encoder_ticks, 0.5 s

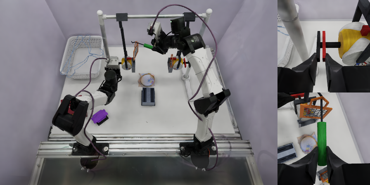R joints 24 114 138 -59 -26 -41, 435 -45 353, 48 71 -52, 88 -35 34, 17. L joints -26 91 43 44 -26 -2, 446 171 185, 100 0 -7, 0 -100 1, 17. Camera -177 35 956, 50 0 -87, 0 -100 0
2323,3341,3617,1374,1752,1583,17,1755,3087,2541,2545,1757,2022,17

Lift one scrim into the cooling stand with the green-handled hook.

2311,3296,3552,1372,1733,1556,0,1754,3086,2541,2545,1757,2022,43
